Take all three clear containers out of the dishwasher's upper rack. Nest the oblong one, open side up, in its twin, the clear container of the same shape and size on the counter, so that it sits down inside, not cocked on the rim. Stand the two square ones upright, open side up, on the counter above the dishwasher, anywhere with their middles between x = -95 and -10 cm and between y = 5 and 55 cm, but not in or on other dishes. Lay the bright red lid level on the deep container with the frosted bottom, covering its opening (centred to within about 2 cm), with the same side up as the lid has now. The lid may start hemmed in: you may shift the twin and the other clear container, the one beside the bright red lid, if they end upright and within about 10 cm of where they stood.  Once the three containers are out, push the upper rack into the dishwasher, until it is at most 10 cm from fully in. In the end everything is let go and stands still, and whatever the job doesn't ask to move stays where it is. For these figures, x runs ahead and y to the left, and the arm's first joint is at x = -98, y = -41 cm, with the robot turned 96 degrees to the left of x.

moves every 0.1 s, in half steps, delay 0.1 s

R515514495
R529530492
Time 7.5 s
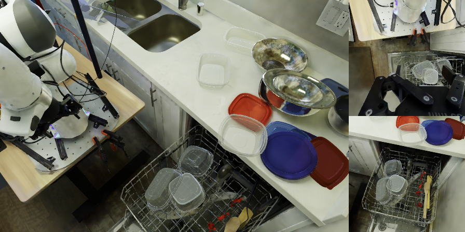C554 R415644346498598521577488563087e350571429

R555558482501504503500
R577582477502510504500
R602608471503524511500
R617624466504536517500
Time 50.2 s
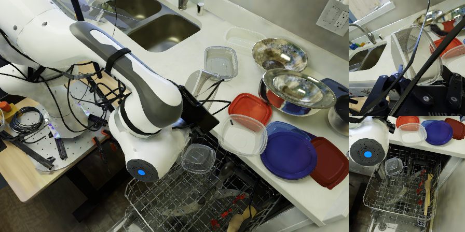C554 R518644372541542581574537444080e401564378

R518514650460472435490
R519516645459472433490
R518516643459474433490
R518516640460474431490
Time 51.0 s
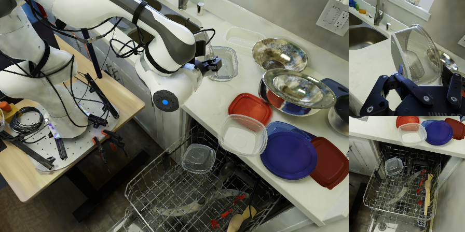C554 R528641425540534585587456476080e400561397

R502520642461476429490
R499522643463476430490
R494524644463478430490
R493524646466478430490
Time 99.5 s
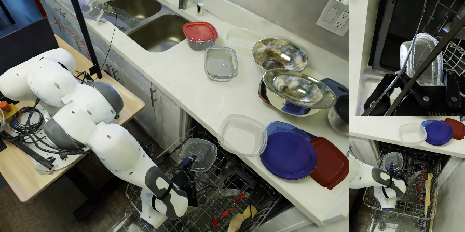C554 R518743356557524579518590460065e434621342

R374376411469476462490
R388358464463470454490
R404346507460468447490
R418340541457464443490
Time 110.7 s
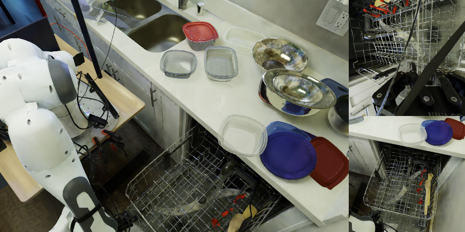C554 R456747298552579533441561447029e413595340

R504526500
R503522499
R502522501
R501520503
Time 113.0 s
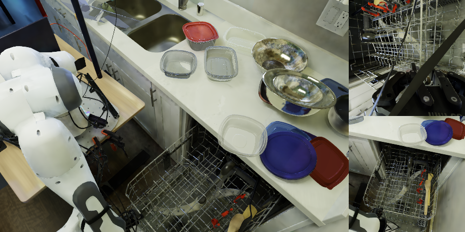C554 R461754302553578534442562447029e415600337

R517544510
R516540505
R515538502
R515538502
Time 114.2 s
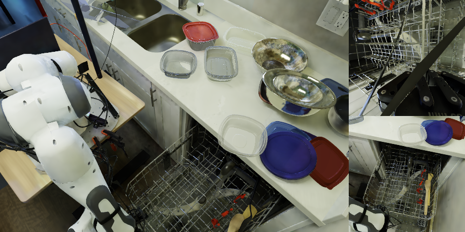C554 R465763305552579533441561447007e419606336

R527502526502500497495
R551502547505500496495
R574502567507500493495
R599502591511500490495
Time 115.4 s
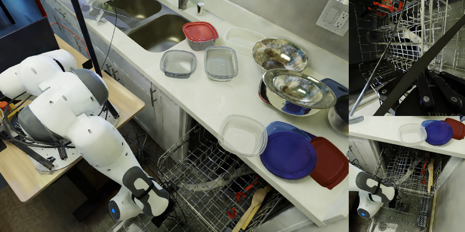C554 R504763339562566542451575456005e431611342

R626500612516498486495
R628500613516498486495
R629500614516498486495
R624500611516498486495
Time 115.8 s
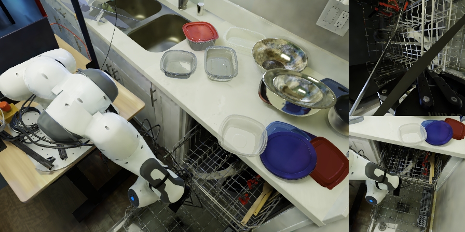C554 R521762355566559547456580460005e437617345

R620500606516498486495
R606500595515500488495
R596500585513500489495
R581502571511500490495
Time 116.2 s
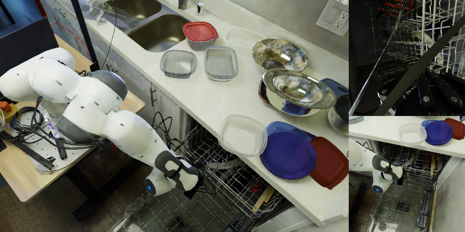C554 R536762368568553550461585464005e442623349

R568502561509500494495
R553502547508500495495
R541502537507500497495
R528502524
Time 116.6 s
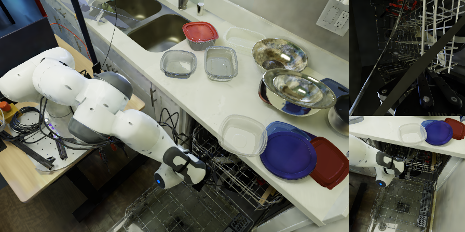C554 R545762376570548552465587467005e445627352

R517502515
R509502508
R507502504
R507502504
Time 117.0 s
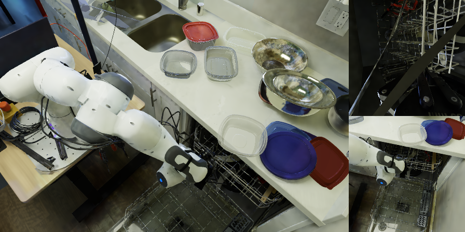C554 R547762378571547553465588467005e446629353

R507502504
R507502504
R505502503
R503502502
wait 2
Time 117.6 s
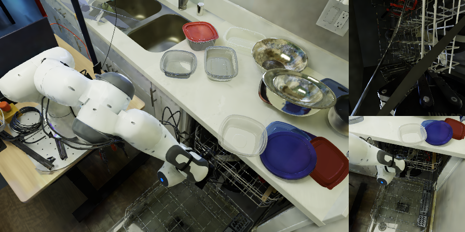C554 R548762379571547553465588468005e446629353

R498502496
R498502496
R498502496
R498502496
R498502496
R498502496
R498502496
R498502496500500500534
R498502496500500500534
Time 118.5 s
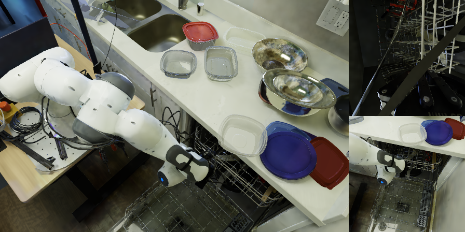C554 R548762379571547553465588469006e447630353

R498502496500498500533
R496500500498498499524
R483488494498498499516
R467488482496498502508
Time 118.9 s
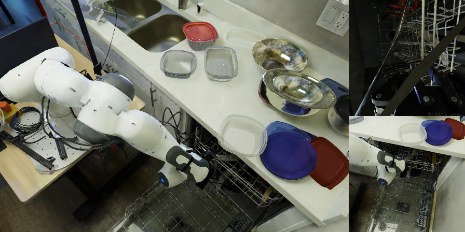C554 R549761379572545553466589471039e446630353

R450486471
R437476466
R420458458496496502500
R410438456497494501500
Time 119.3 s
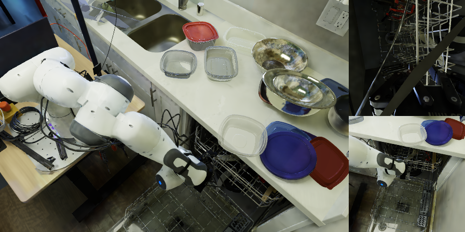C554 R545762373572547551463588471039e444628350

R397420453497492498500
R388410450497492498500
R390412458497492498500
R396416467498492499500
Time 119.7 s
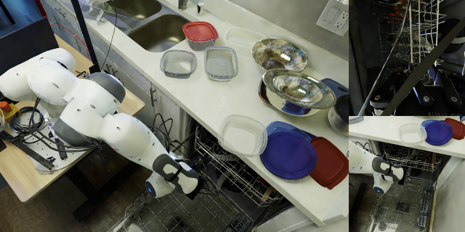C554 R535756362572547551463588471039e439620346

R413428484498492499500
R429440497498492499500
R447454510498492499500
R459464517499492497500
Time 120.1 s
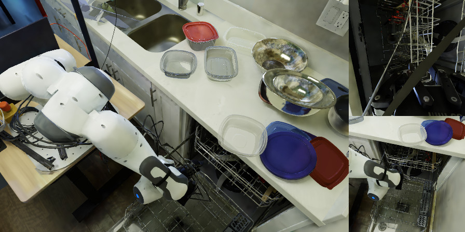C554 R527750358572547551463588470039e434613344

R468468518499492497500
R471472517499492497500
R473472514499492497500
R474472512499492497500
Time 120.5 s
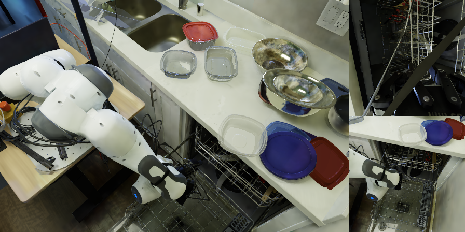C554 R526749358571547552463588470039e433611344

R478474510498494499500
R481482507
R489490507
R494498506
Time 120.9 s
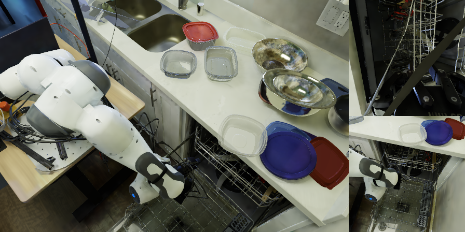C554 R523746359570547553465588469039e432608345

R498504503
R502506501
R504506498
R507506497
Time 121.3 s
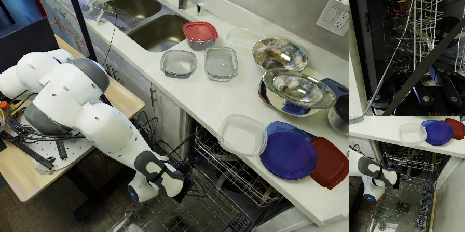C554 R522745360570547553465588468039e432607345

R507506497
R507506497
R507506497
R507506497
R507506497
R506504499
R504504500
R503504499
hold
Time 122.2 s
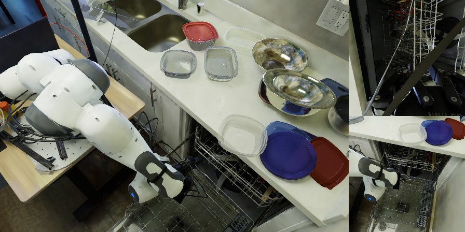C554 R523746360570547553465588469039e432608345

hold
hold
hold
hold
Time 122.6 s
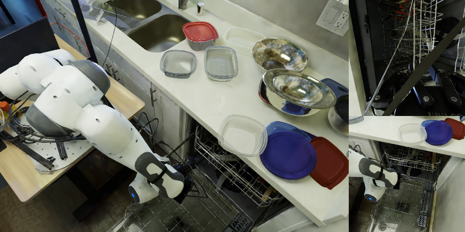C554 R523746360570547553465588469039e432608345

hold
hold
hold
hold
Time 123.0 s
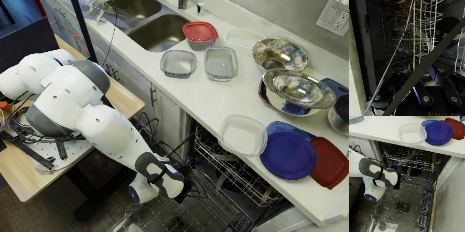C554 R523746360570547553465588469039e432608345

hold
hold
hold
hold
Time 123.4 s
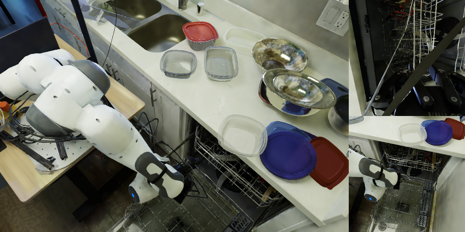C554 R523746360570547553465588469039e432608345

hold
hold
hold
hold
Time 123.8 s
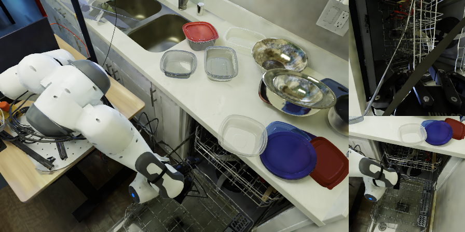C554 R523746360570547553465588469039e432608345

done
